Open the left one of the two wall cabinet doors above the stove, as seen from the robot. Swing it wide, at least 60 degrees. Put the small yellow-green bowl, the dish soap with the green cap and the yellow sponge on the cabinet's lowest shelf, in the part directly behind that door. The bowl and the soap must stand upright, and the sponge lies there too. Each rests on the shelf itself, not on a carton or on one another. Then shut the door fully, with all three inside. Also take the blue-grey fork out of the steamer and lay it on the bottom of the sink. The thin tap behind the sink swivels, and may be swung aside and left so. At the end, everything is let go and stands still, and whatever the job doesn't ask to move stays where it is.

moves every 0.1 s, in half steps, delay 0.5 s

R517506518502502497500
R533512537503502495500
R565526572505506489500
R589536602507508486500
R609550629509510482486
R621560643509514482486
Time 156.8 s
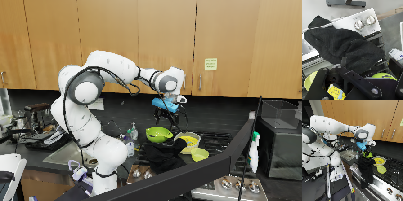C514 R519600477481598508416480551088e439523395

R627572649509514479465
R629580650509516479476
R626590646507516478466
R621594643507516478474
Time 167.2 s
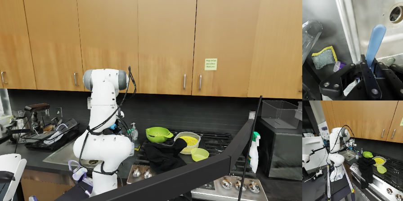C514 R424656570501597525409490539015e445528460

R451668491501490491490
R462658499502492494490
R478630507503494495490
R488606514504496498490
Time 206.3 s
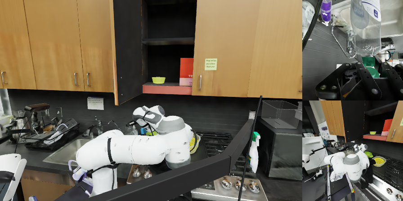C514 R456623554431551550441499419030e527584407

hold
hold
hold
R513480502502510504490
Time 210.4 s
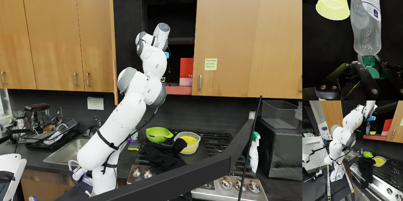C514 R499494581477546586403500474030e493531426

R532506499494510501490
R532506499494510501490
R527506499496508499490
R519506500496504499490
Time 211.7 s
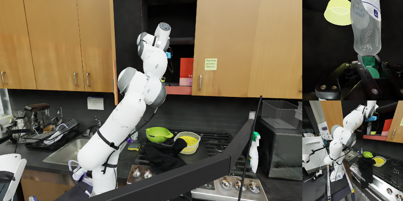C514 R504496581481549585402499479030e493531427

R504492479500500500534
R508480459500500500526
R510456430502500501517
R510436406504498501508
R509426396
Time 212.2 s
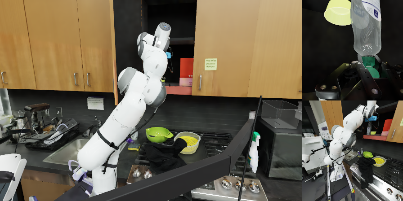C514 R504496581481549585402499479034e493531427

R507426395503496502500
R516462396494498494500
R524498396487502487500
R533534395475506476500
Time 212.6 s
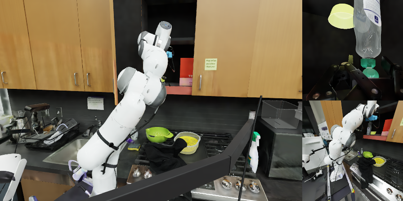C514 R506496577483552584402500480064e492531425

R539556394468508469500
R539570398461510465500
R540576404460512462500
R542584408459516461500
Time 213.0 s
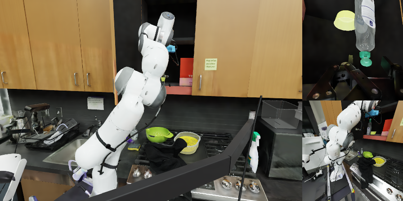C514 R511490562485555582402501482064e491531418

R542590411458520458500e440480446
R544608412461522457506e442490425
R544626412467522456506
R540646421478520457506
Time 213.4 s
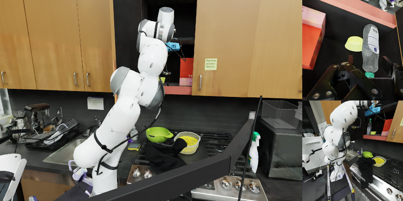C514 R519500547499571570401511487064e488530411

R533658428489516459500
R520666444507508461500
R509670451517500463500
R496674459529492467500e464576344
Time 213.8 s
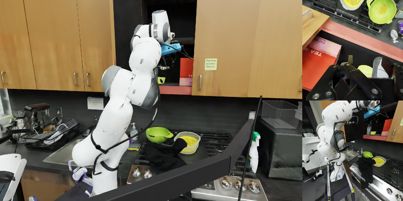C514 R529516533523584550404529495068e483528403

R485676464537484467500e456578353
R471680476539480473500
R458682484540478479500
R434674502539480492505
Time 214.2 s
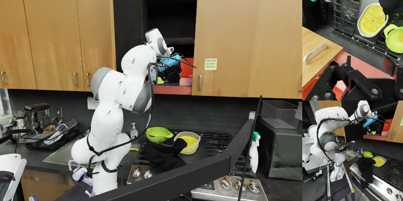C514 R542539522547581534413549503071e477530391

R418662515537482503505
R406638526534488513500
R403620534533492519500e501486517
R399610544530496527500e517482528
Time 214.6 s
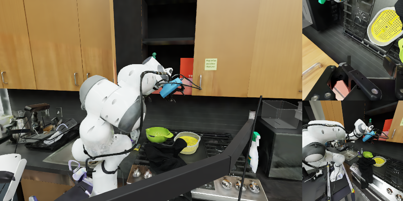C514 R548567516561567542424565508071e472537376

R395608550528498533500
R383608561529502543500
R371606568529502550500
R358598574531504559500
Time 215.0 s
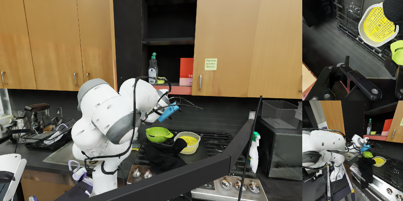C514 R542593516560559554425565514076e471540371

R353594573531508561500
R349588575530514563500
R347586576527516564500
R343580581526522563500
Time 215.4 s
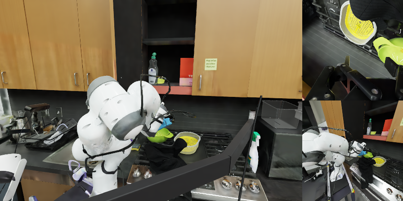C514 R530611521553560560417551523076e477539376

R344578584524528561500
R350572585521532559500
R356568587516536556500
R364564590511540553500
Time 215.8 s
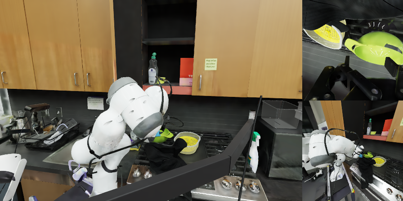C514 R513627531541564565409524534076e491542385

R369564593506544552500
R373566591499548552500
R377568589494550553500
R386564585489550553500
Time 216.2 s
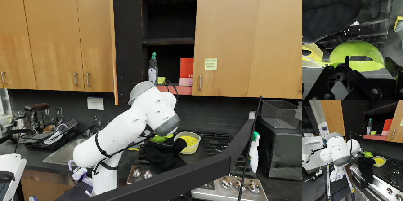C514 R494641542535568564413497550076e507547402

R393562582486550551500
R405556571484546549500
R413552562484542547500
R425544549486534543500
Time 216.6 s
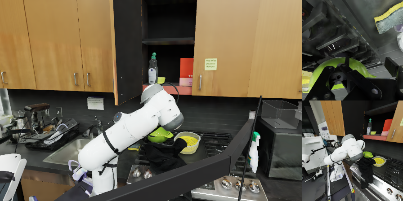C514 R480651555536572559430480568076e514553427

R434536535486528539500
R446526520491518532500
R454518508492510526500
R457512500495504523500
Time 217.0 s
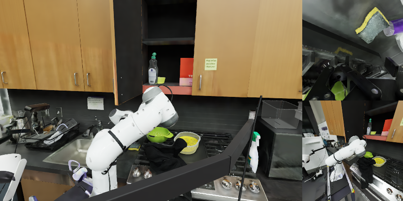C514 R469659567537580547453473584076e513559450

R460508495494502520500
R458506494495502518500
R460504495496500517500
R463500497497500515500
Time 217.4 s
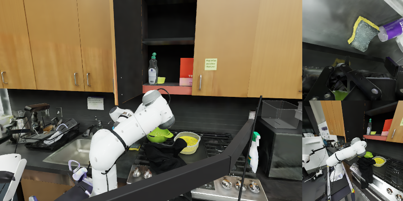C514 R465663573535585539468472590076e512565460

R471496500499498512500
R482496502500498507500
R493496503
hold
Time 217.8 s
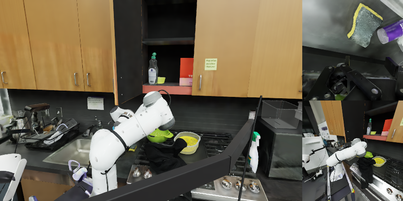C514 R464664573532587537470473591076e512567461

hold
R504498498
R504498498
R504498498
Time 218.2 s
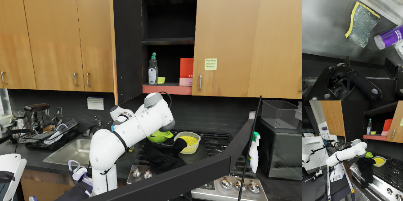C514 R459664572527589536472472592076e513569461

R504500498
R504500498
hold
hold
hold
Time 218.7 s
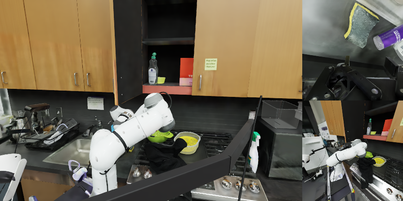C514 R459664573527589536472471592076e513569461

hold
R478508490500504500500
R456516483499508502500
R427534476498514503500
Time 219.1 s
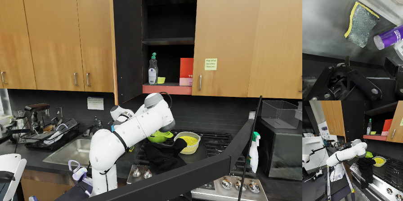C514 R459664573527589536471472592076e513569461

R409548474498518503500
R438570488497518501500
R471584505498516499500
R507588522498512499500
R527588535501510498500
R525570535504508501500
R512554532505506503500e509562518
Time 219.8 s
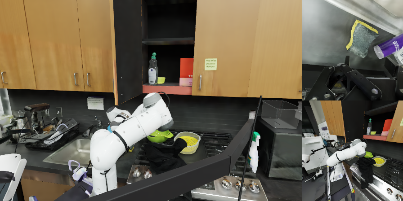C514 R450668570525590535475472593076e511570465

R500534526505504503500e507550514
R495520523
R495514518
R499510516
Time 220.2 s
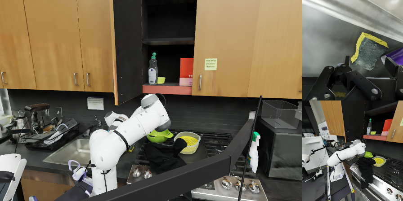C514 R450679570528591531478475594076e508573470

R501510517504502498460
R500510514504502498460
R499510509502502497460
R501508503501502498460e504522505
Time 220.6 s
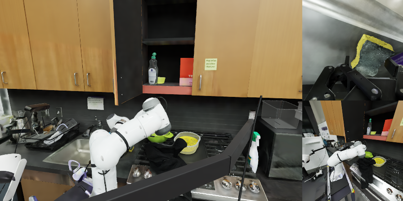C514 R451683571527591531480474594076e509578471

R500504500501502498460e504520501
R501502498500502500460
R501480498500502500460
R501458498499502502460
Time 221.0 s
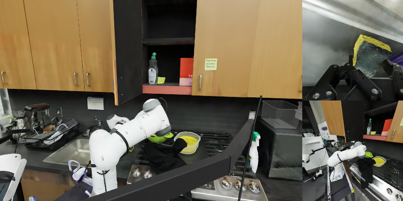C514 R451684573527591532479473594059e510580472

R505426496499500502460
R509400489
R518396476
R526402464
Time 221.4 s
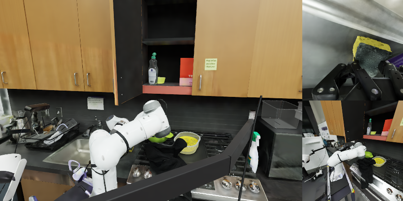C514 R451685573528590533480472594043e510582472

R524434461495496497490
R520460463496494495490
R510480466494494494490
R504490472494494494490
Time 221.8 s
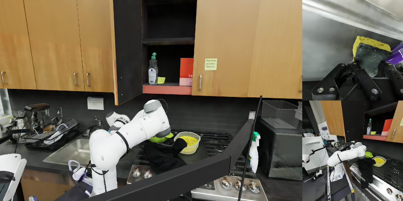C514 R450676576528590533482471594043e510581471

R502490475494494494490
R504488476494494494490
R506488480496496495490
R508488488
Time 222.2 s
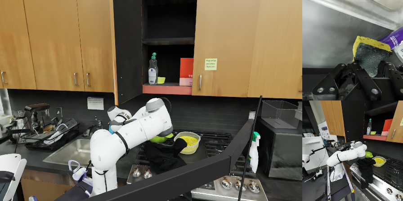C514 R453667574527590534483470594043e513578466

R507490493
R504496498
hold
R495504504
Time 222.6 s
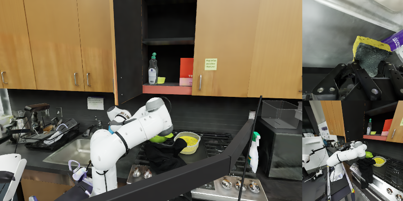C514 R453667572527591533482472594043e513576466

R494504506
R494504506
R495504504
R495504504
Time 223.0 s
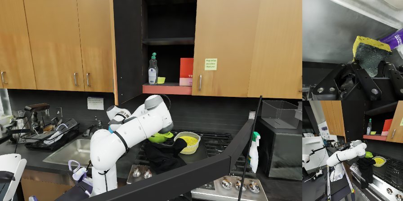C514 R454665570529590532480473594043e512573465

R498506503
R498506503
R498506503
R498506503
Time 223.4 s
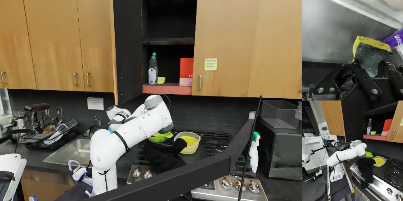C514 R454665571529590532480473594043e512573465

R498506503
R498504503
R499502504
hold
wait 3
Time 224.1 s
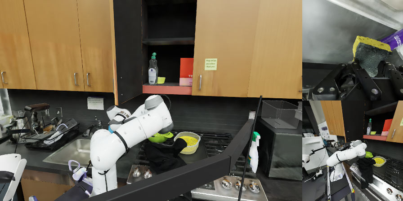C514 R454666571528590532480473594042e512573465

hold
R506494492504492501490
R512488482508486506490
R525474462516472513490
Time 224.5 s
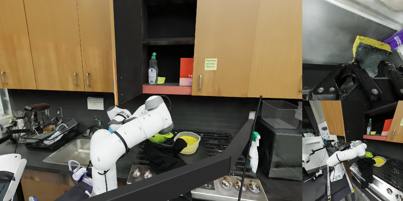C514 R454666571527591532481472594042e513574464

R540462440522464517490
R553442420526454522490
R558428404528448526490
R556414405526448527490
R551406409525450524490
R540402418520456520490
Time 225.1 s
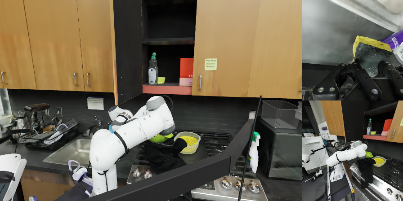C514 R455665571521590537474468591042e516574458

R530404426516458520490
R525400433513462516490
R525398437512464515490
R533382436509466511490
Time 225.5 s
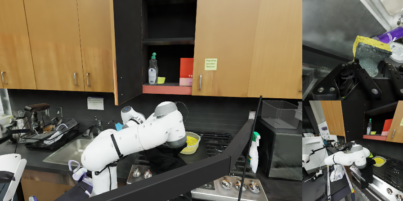C514 R466656561500586551458453578042e525576429

R539368434511466509490
R547352433508470506490e465514405
R550344435508472503490e465502422
R554342444506476499490
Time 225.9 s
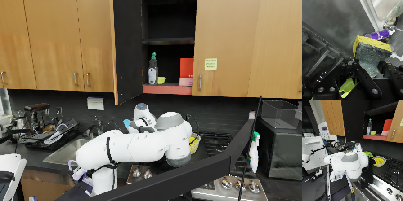C514 R475641552482580557449443564042e525581404

R554344452502478494490
R549344463501482491490e484452492
R545340472499484490490e486438507
R543338478497488486490
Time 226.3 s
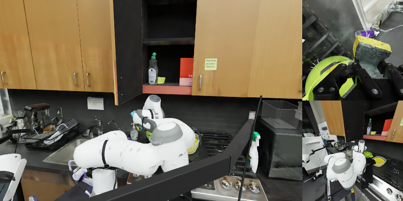C514 R484620545470575559443436552042e521584389

R544340484493492481490
R542336499492496476490
R539334509492500473490e471366555
R544336531490500472490e463348574
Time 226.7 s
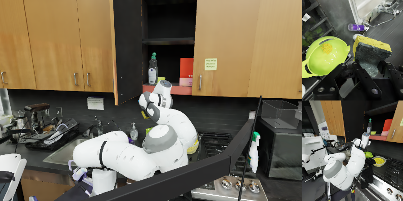C514 R495593539466571561438434542042e517582383

R551338546488502468490
R558356575485502464490
R561370596484502463490
R561404629483502465490
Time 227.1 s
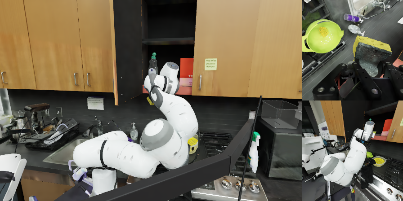C514 R505567536470570564433436538041e516575385

R566432654483502465490
R568460665481502463490
R568472665482504462490e426412695
R560474641485504464490e426434677
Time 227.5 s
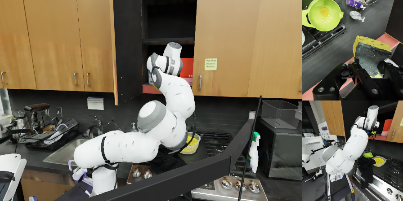C514 R516543541480572566426444537041e514560395

R553468616488504468490
R537480578492504473490
R526498548493504478490
R509520516493504486490
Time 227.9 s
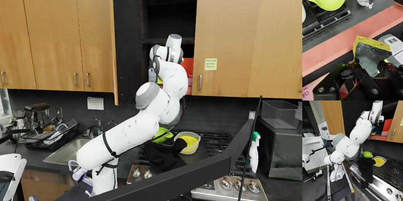C514 R527535562488576564419456538041e510547417

R501534498493504488490
R494532494495502489490
R486534496497502491490
R482524498497502493490
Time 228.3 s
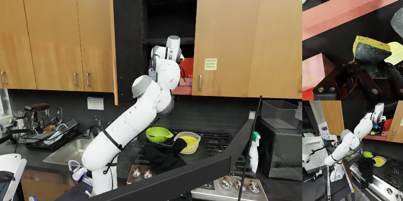C514 R535535581497579561415466540041e504543438

R479516498497502493490
R479510498496502495490
R479510498496502495490
R479510498496502495490
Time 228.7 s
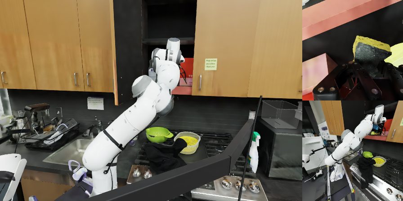C514 R538540582500580560414469541041e504543439

R479510498496502495490
R479510498
R482510498
R485508497
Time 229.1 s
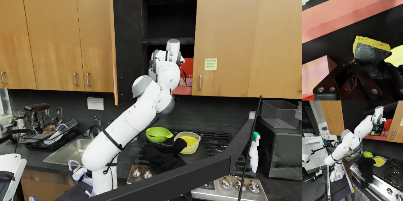C514 R538541582501580560414470541041e504543438

R489508498
R491508496
R491508496
R491508496
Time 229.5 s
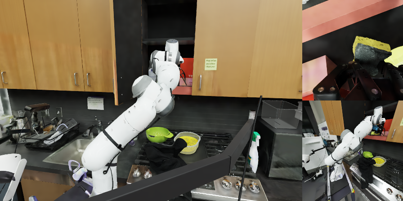C514 R537541582503580560413472541041e504543437

R492508497496502502530
R492506497496502502530
R491484489496502502530
R493458481496502502523
R490422450497502501514
